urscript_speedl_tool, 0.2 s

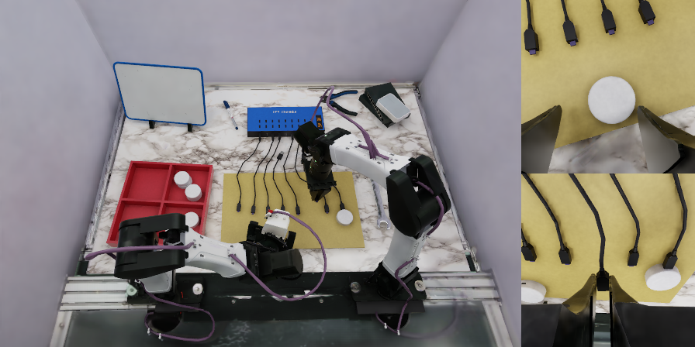R 162 890 428, 0 100 9, 99 -1 11, 12. L 29 924 303, 22 54 81, 96 1 -27, 76. Camera 962, 0 87 49, 100 0 0

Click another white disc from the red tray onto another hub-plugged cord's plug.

speedl(in_tool([0.000, 0.000, 0.000, 0.00, 0.00, 0.00]), a=5) # right
rq_move(255) # right
speedl(in_tool([-0.067, -0.015, 0.005, -0.09, 0.01, 0.12]), a=5) # left
rq_move(31) # left
